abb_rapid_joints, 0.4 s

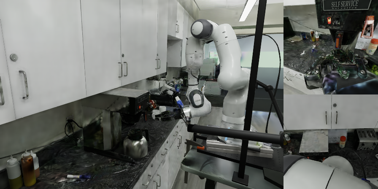R joints -22 23 7 -164 139 100 -8, 438 63 290, 87 44 -22, 46 -89 0, 50. Camera -89 1089 699, 52 -83 -22, -85 -53 0
MoveAbsJ [-22.1,23.3,7.5,-164.1,139.1,99.5,-7.8], vmax, fine, tool0;
g_MoveTo 49.8;

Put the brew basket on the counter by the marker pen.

MoveAbsJ [-21.8,27.4,11.0,-162.4,146.6,95.6,-10.6], vmax, fine, tool0;
g_MoveTo 49.6;
